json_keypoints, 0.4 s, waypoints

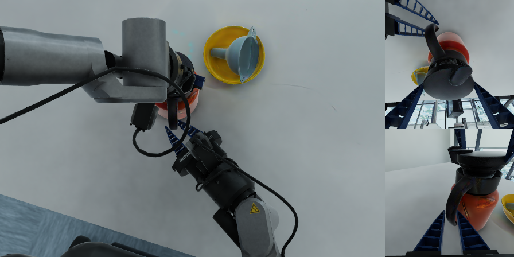R 378 42 96, 48 83 -29, 86 -50 0, 22. L 466 74 198, 25 -1 -97, 5 100 0, 96. Camera 198 -64 1104, 19 6 -98, 32 -95 0
{"right": {"points": [320.3, -57.8, 129.9, 360.0, 52.1, 95.6, 396.1, 31.1, 95.6]}, "left": {"points": [436.3, 75.3, 313.8, 468.7, 131.6, 197.5, 462.9, 15.7, 197.6]}}

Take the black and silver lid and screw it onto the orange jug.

{"right": {"points": [320.9, -57.2, 130.7, 369.9, 47.2, 95.9, 387.2, 37.1, 95.9]}, "left": {"points": [435.4, 73.4, 311.9, 467.6, 124.4, 195.4, 462.3, 18.7, 195.7]}}
